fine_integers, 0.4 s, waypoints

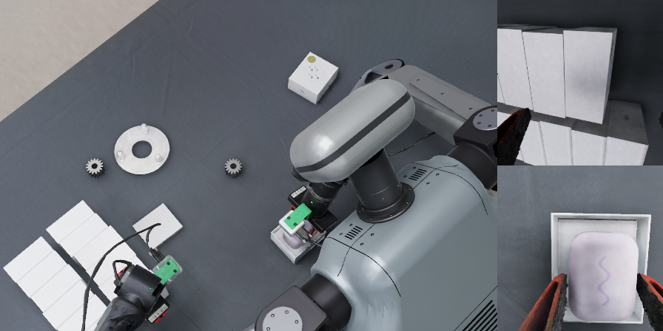R 192 -1 69, 0 33 -94, 100 -1 0, 46. L 286 367 147, 25 1 -97, -97 -5 -25, 91. Camera -81 399 1390, 32 -28 -90, -66 -75 0
19200,-125,6943,-20456,-20280,-3505,4620,28582,36733,14677,-21336,20284,-2619,9143

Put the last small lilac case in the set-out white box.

19336,-262,5881,-20437,-20311,-3524,0,28586,36736,14676,-21354,20266,-2645,9126
